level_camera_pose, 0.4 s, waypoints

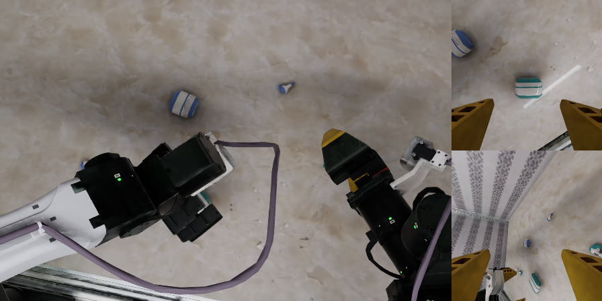R 167 599 144, -38 34 86, 49 86 -13, 93. L -59 684 98, 21 96 19, 62 1 -78, 85. Camera 769, 0 97 23, 100 0 0
R542650286462534586549586487093 L485671274521596519562501422085

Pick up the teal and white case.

R537642286456523587539592495093 L485671273519597516563500422084
